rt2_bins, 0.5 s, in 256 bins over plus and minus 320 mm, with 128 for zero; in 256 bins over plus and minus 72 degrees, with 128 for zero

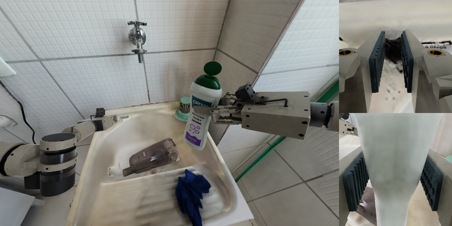R 612 -92 243, 59 70 -41, 77 -64 0, 34. L 757 276 43, 79 13 -60, 17 -99 0, 13. Base. Camera 376 -1 446, 71 0 -70, 0 -100 0

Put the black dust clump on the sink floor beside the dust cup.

0 128 128 128 128 128 128 255 124 121 135 126 139 128 255 128 128 128
